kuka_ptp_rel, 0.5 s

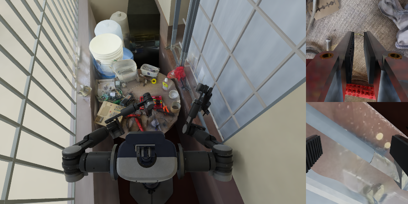R joints -56 100 109 -104 153 -130 13, 462 -428 115, 2 -3 -100, 68 74 -1, 74. L joints -131 -110 152 -71 -29 107 -13, 469 16 46, 0 0 -100, -83 -56 0, 11. Camera -151 -33 1369, 50 0 -87, -1 -100 -1

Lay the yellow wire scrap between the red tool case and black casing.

L: PTP_REL {A1 -3.10, A2 0.98, A3 -0.44, A4 4.32, A5 -2.23, A6 -2.84, A7 9.81}
L: GRIP(8.8)
